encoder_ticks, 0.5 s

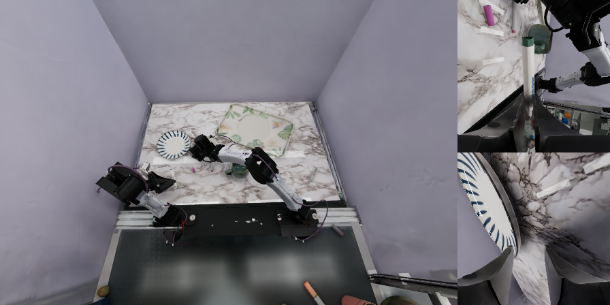R joints 55 145 111 -6 6 89, 365 245 26, 52 56 -65, -37 -53 -76, 37. L joints 56 98 39 -83 66 61, 161 310 109, 60 -76 -25, 10 -25 96, 11. Camera -160 42 959, 49 -1 -87, -2 -100 0
2671,3696,3311,1976,2121,3059,37,2684,3167,2487,1103,2799,2738,11

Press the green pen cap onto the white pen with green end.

2644,3603,3295,1894,2027,2823,38,2684,3167,2487,1103,2799,2738,0
